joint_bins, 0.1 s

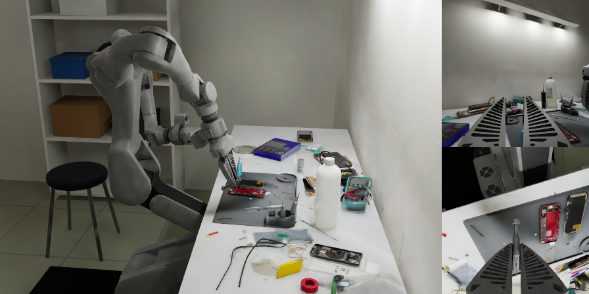R joints 49 -52 -151 -147 -14 -20 49, 408 -146 106, 33 6 -94, 29 94 16, 13. L joints 129 71 34 -109 -3 -64 53, 325 211 159, 92 -34 19, -34 -94 0, 34. Camera 524 -1771 824, -9 93 -34, 100 10 0

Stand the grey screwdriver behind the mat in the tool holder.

128 128 128 128 128 127 128 18 128 128 128 128 128 128 128 77
